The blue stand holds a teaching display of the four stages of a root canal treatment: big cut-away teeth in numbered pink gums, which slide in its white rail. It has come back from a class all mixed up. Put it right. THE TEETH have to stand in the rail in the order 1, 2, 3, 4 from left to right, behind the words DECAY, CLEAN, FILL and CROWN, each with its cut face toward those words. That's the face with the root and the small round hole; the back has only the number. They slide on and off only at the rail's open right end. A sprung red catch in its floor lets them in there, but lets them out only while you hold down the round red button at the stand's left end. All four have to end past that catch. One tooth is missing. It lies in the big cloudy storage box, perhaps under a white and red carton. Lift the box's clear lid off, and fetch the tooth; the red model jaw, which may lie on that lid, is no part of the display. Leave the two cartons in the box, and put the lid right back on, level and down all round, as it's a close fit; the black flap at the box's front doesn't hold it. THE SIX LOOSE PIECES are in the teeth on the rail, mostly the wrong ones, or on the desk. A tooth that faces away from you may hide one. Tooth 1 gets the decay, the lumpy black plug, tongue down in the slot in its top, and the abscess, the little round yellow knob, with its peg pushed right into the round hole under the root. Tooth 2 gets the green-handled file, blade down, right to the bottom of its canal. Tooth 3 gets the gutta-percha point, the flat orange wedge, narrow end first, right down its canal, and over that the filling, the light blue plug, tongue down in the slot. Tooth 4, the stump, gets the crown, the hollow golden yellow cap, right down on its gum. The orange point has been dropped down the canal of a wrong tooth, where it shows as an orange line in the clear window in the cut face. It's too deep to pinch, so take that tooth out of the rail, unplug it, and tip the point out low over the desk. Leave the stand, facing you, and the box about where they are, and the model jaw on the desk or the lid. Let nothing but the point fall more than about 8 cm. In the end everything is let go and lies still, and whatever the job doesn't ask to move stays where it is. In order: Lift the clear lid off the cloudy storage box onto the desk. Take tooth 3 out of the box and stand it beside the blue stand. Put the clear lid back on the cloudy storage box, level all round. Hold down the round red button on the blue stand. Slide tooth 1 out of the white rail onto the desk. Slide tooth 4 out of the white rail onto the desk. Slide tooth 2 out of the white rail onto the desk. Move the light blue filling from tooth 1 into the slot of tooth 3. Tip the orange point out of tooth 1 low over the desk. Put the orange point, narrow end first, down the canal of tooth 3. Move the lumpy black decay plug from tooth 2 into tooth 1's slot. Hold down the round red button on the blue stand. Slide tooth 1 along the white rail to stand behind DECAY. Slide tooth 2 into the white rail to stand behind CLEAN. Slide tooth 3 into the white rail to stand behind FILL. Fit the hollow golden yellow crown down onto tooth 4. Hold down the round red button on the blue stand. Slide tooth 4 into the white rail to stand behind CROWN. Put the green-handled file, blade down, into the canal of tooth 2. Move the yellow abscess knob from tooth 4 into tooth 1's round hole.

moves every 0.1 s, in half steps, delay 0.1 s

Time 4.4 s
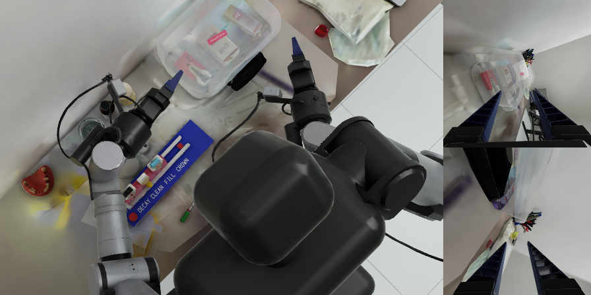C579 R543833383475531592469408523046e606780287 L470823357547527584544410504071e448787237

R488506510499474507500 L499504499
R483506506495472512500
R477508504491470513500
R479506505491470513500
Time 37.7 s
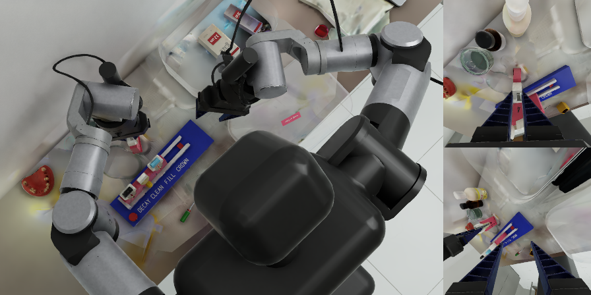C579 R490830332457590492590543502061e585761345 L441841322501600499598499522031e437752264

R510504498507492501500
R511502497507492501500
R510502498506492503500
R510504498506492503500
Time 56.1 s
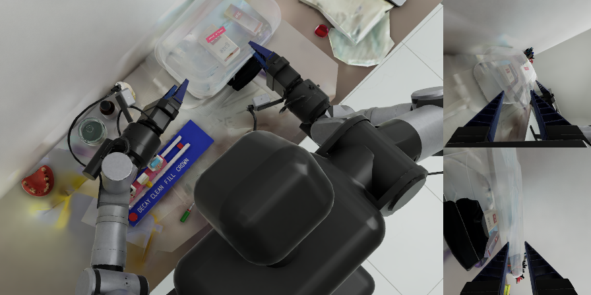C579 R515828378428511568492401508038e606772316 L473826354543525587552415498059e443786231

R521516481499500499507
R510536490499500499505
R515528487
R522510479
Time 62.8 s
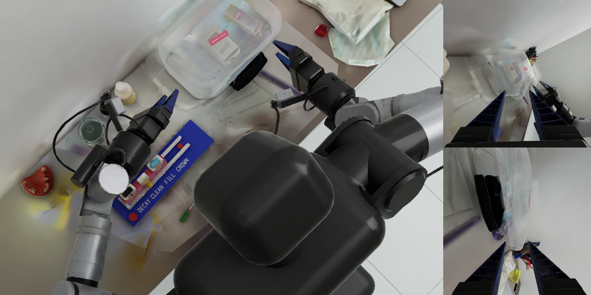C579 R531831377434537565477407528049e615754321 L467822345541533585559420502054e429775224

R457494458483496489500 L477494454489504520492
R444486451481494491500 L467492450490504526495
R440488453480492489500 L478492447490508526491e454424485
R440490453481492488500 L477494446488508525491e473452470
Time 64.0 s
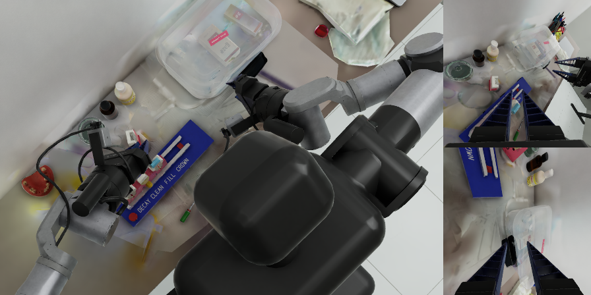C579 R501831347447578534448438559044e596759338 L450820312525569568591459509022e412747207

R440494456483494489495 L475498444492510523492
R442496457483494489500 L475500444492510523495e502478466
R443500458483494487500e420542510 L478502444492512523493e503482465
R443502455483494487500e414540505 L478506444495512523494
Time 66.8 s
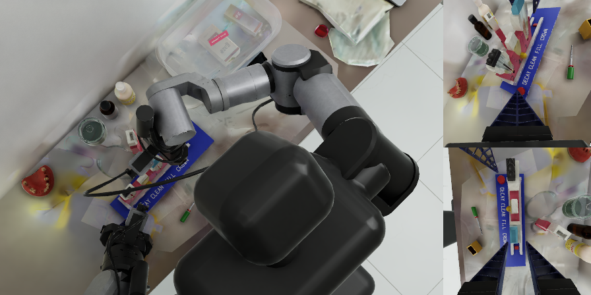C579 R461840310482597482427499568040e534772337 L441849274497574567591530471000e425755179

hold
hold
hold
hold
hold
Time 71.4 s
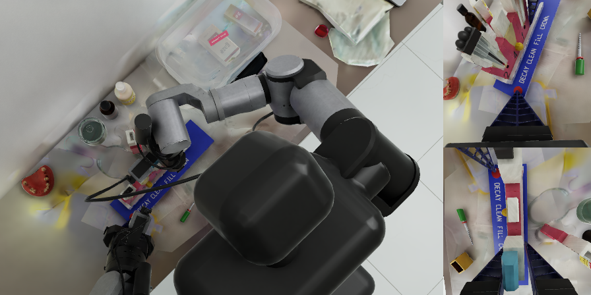C579 R460853308482597481427500568032e532776333 L441857273497574567590531470000e428762179

R501502496500498500490
R500500494500500500490
R500500494500500500490
R498500496500498500490
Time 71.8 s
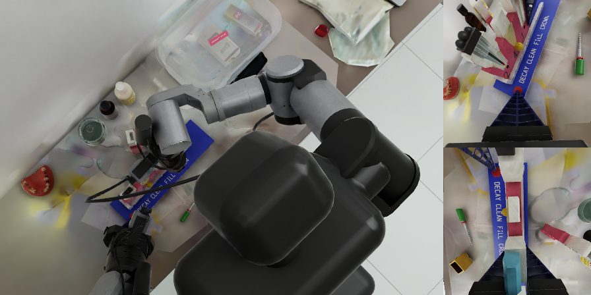C579 R460853308483597481426500568018e532776333 L441857273497574567590531470000e428762179

R499500499499500501491
R499500499499500501495
R499500499500500500495
R499500499500500500495
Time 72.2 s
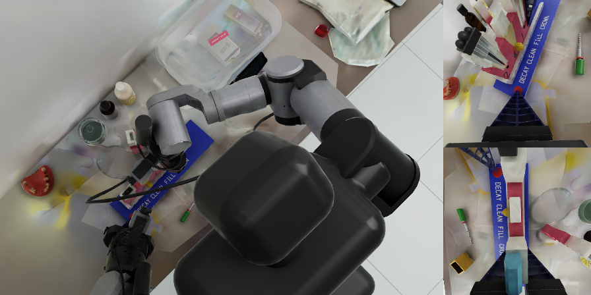C579 R460853308483597481426500568018e533776333 L441857273497574567590531470000e428762179

R499500499500500500505
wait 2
R518500519
R535500538
R547500552
R544500549
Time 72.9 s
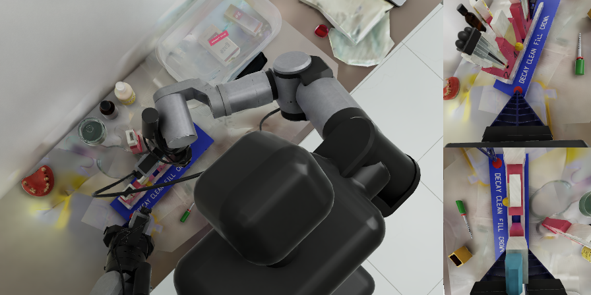C579 R465853314483597481426500567018e539775336 L441857273497574567590531470000e428762179

R544500549
R546500551
R546500551
R547500549
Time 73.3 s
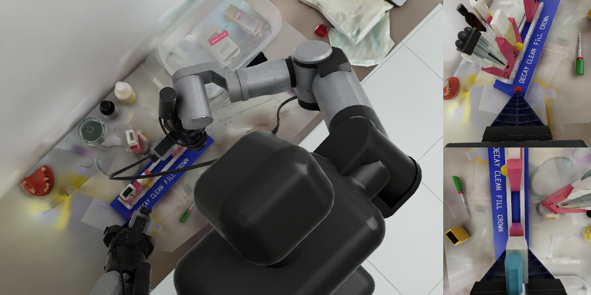C579 R474853323482597481426500567018e548773341 L441857273497574567590531470000e428762179

R547500549
R546500551
R532488530
R519476512
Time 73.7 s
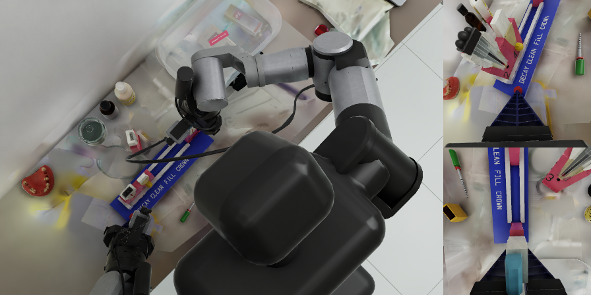C579 R482852332483597482426500568018e557771344 L441857273497574567590531470000e428762179

R531486485499490499500
R554500471500480500500e545504495
R560508465499480499500e546506494
R557506465499480499500
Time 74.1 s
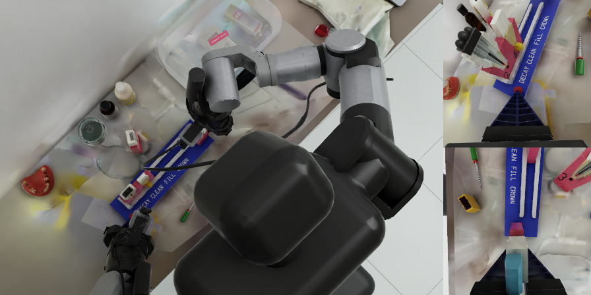C579 R490851327484596479420500559018e563770344 L441857273497574567590531470000e428762179

R560506465500478500500
R558508464500480500500
R550508470501484499500
R541506473501486499500
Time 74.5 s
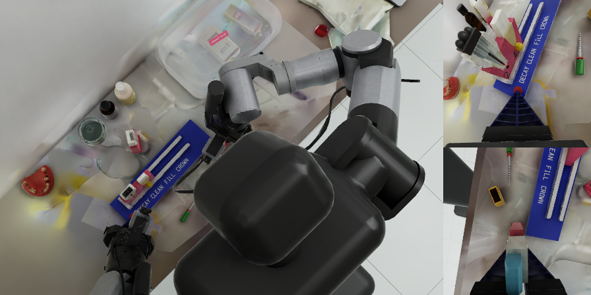C579 R501853321487597478412499548018e571769344 L441857273497574567590531470000e428762179

R537504477499486499500
R529504483499488499500e514484508
R525504488500492500500e510482510
R518500492
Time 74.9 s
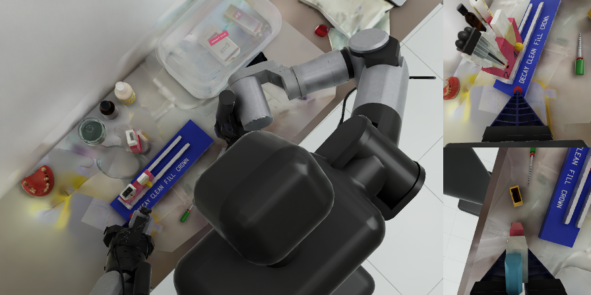C579 R507854316489596476408500540018e574768344 L441857273497574567590531470000e428762179

R511504497
R506510497500498497500
R506512500
R504512501
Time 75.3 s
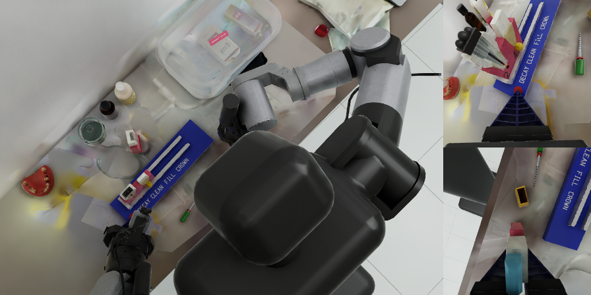C579 R508855316490597476408500539018e575767345 L441857273497574567590531470000e428762179

R504510501e496488510
R503510500e495486512
R503508506
R502504504500500500519
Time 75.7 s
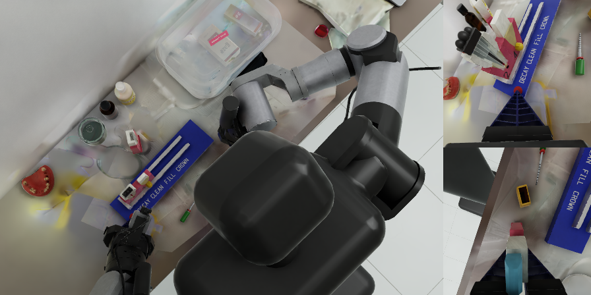C579 R508857315490596476408500538021e574766345 L441857273497574567590531470000e428762179

R502502504500500500519
R504500504501500499512
R504500504
R504500504
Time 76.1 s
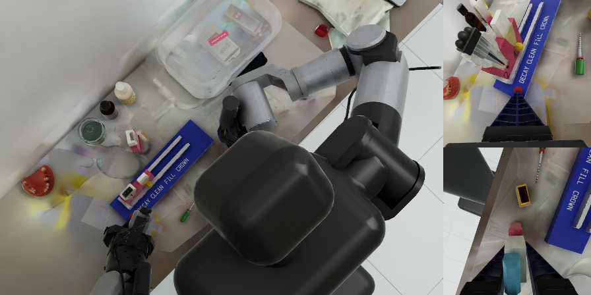C579 R508857315490596476408500538036e574766346 L441857273497574567590531470000e428762179

R503500503
R503500503
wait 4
R502472507
R506446514
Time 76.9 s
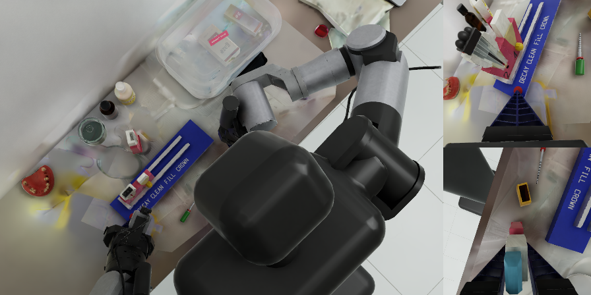C579 R509855316491597476408501538036e575764347 L441857273497574567590531470000e428762179

R502432524
R505432527500502503500
R474436528500510503500
R446440526501514501500
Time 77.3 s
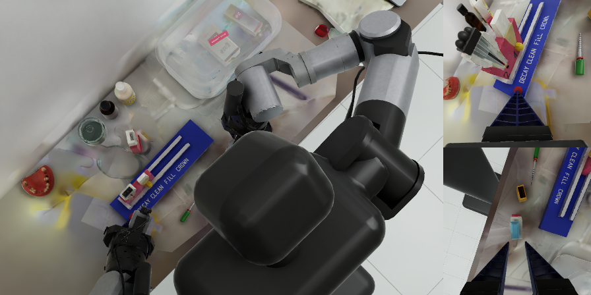C579 R509842321490597476409501542036e575758350 L441857273497574567590531470000e428762179

R427460508501512501500
R426482491501510501500
R430490481499508501500
R431494480500510500500
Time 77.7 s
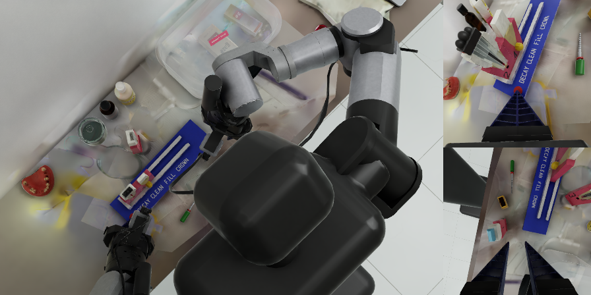C579 R493836320487597478413500550036e562760350 L441857273497574567590531470000e428762179

R431498477500510500500
R433500476500508500500
R435502476500510500500
R434504471500510500500
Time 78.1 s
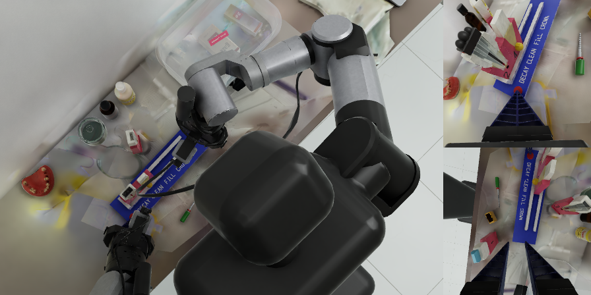C579 R481836316486597479417500556036e550764348 L441857273497574567590531470000e428762179

R437506471500510500500
R437506468499510501500
R438508467500510500500
R444508470500508500500
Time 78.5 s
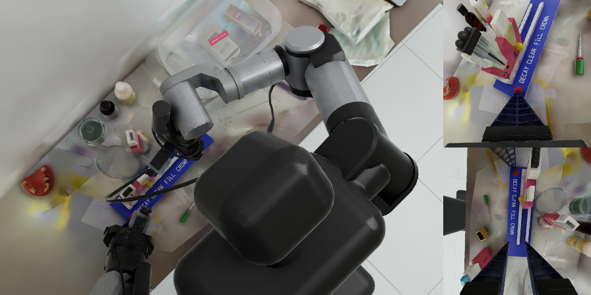C579 R467837309484597480421500562036e538766344 L441857273497574567590531470000e428762179

R465506481
R473506485499506499500
R470508480500506500500
R471506478499504501500
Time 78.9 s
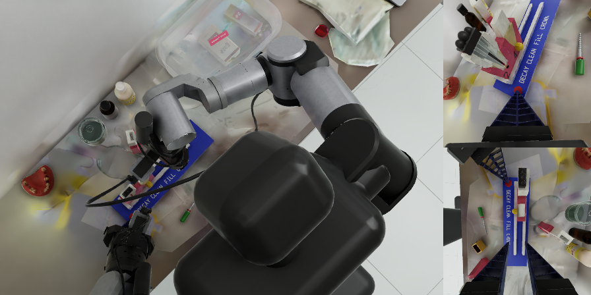C579 R460839305483597481424500565036e530768339 L441857273497574567590531470000e428762179

R477506484
R481504488500504500500
R484504488
R487504491
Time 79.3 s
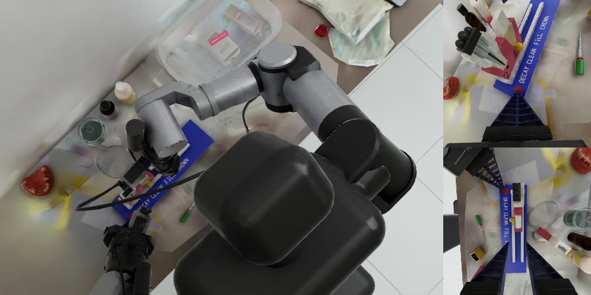C579 R457839303483597481425500566036e527768337 L441857273497574567590531470000e428762179

R490502493
R490502493499502501500
R490502490
R491502492
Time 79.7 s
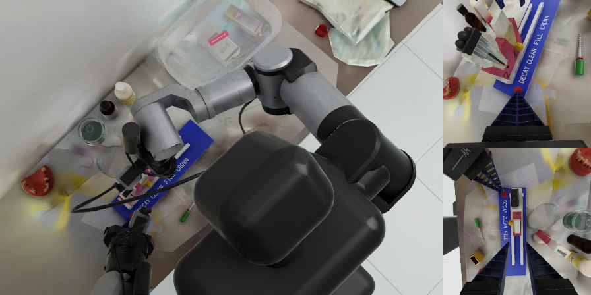C579 R455840302483597481426500567036e525768335 L441857273497574567590531470000e428762179

R491502492
R493502496
R497500497
hold
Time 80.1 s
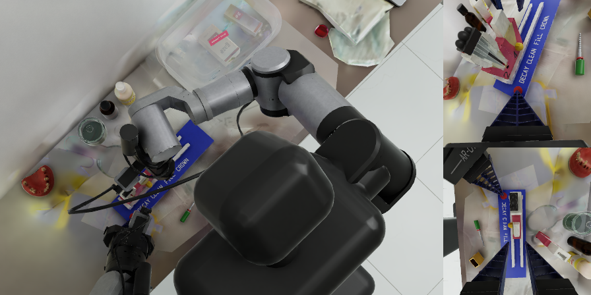C579 R454840301483597481426500567036e524768334 L441857273497574567590531470000e428762179

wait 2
R494518495
R491536492
R498530493
R501526496
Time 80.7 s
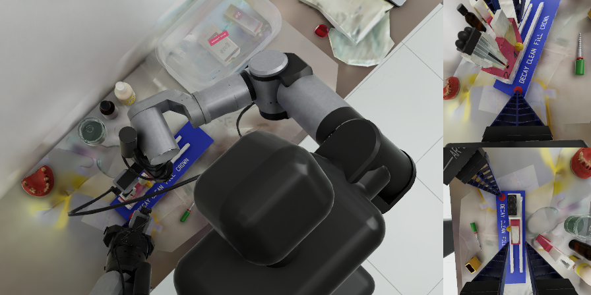C579 R452845300482596481426499567036e524770332 L441857273497574567590531470000e428762179

R497528494
R500530492
R500524494
R501520496
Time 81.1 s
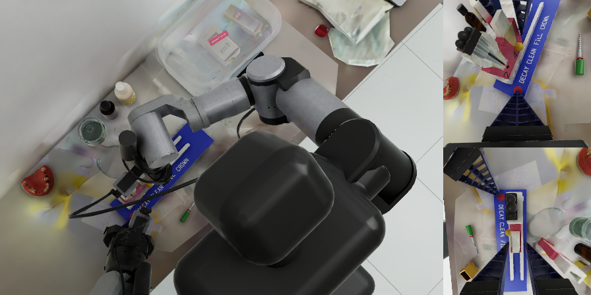C579 R452849299482596481426499567036e523771331 L441857273497574567590531470000e428762179

R500516497
R500514497e493494499
R500514497e493494502
R499510501
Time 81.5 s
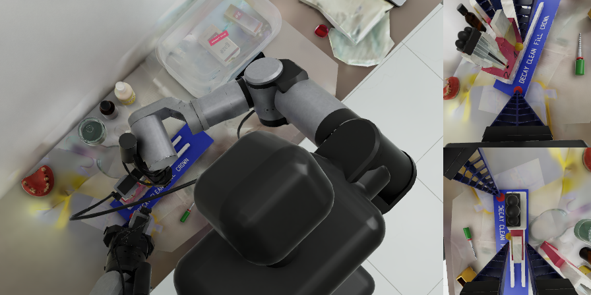C579 R451852299482596480426500567036e522771330 L441857273497574567590531470000e428762179

R500508500501502499495
R500508497500502500495
R499506499500500500490
R501504499499500499490
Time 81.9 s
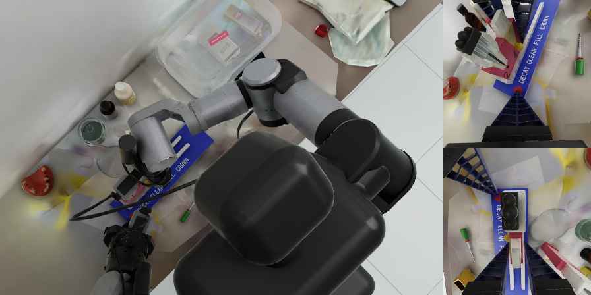C579 R451853299482597481426499567028e522771330 L441857273497574567590531470000e428762179

R501502499499500499490
R501502499500500500490
R501500499500500500490
R500500500500500500491
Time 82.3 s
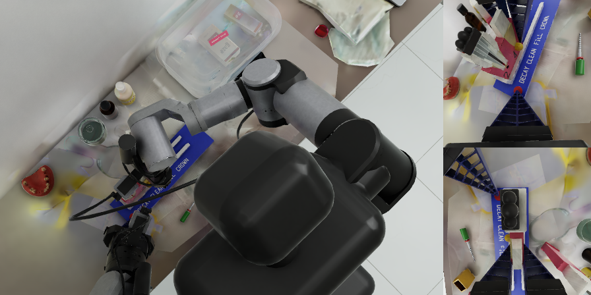C579 R451853299483597481426500567018e522771330 L441857273497574567590531470000e428762179

R500500500500500500495
R500500500500500500495
R500500500500500500495
R500500500500500500505
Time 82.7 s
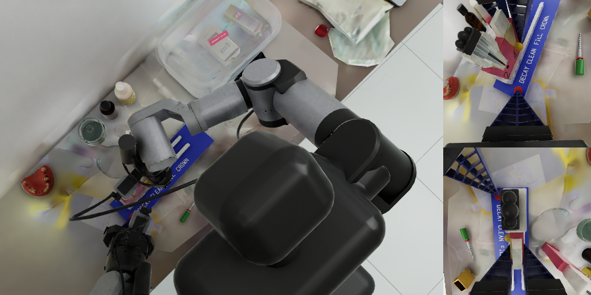C579 R452853299483597481426500567018e524771332 L441857273497574567590531470000e428762179

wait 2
R518500519
R535500538
R544502549
R541500547
R543500548
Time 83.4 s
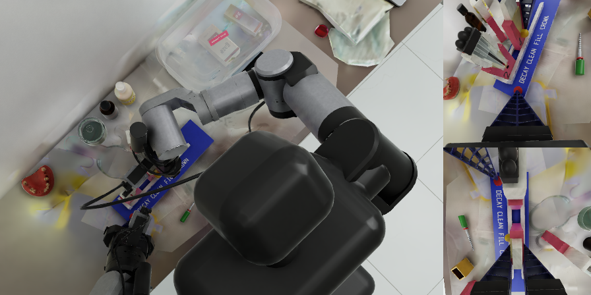C579 R459853307483597481426500567018e530771336 L441857273497574567590531470000e428762179

R543502548
R543502548
R544500546
R546502548
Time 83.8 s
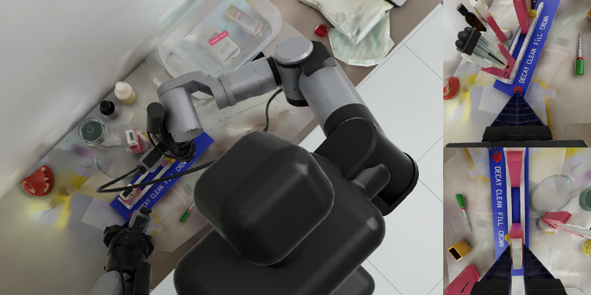C579 R468853316482597481426500567018e540769342 L441857273497574567590531470000e428762179

R546502548
R546502548
R544502549
R546502548e547496511
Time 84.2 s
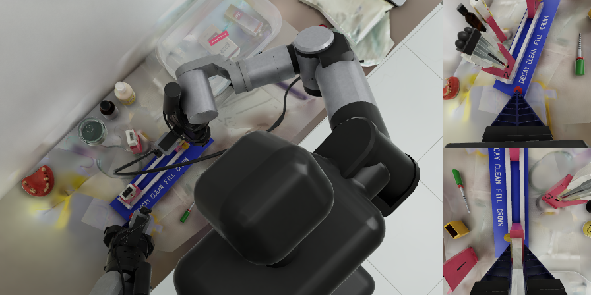C579 R476853326482596481426500567018e549767346 L441857273497574567590531470000e428762179

R546502548e547496508
R527486530
R509472511
R472464510
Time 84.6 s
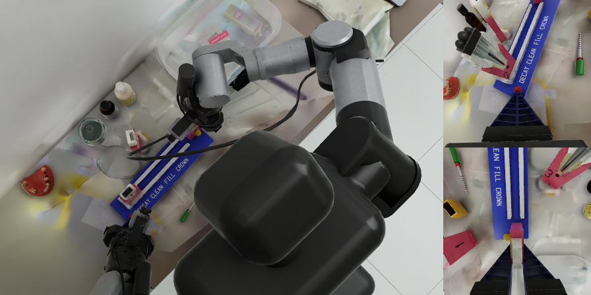C579 R482851332483597481426500567018e553766348 L441857273497574567590531470000e428762179

R447464522
R450472519
R450492519
R443508523
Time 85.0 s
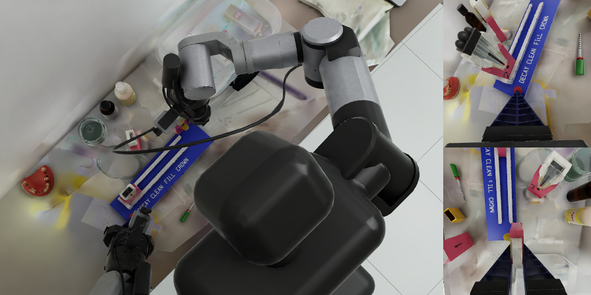C579 R470846336483597481426500567018e545764347 L441857273497574567590531470000e428762179

R446508520
R462518517
R472526512
R478528509
